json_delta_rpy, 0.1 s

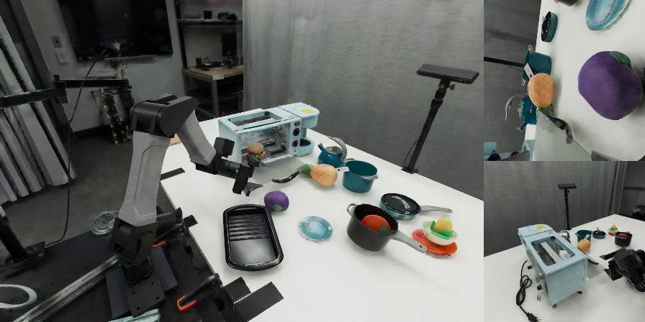R 477 138 79, 82 -45 -36, -44 -7 -90, 74. Camera 15 -458 564, 46 74 -49, 84 -54 -3

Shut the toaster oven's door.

{"arm": {"position": {"x": 1.0, "y": 3.2, "z": 10.1}}}
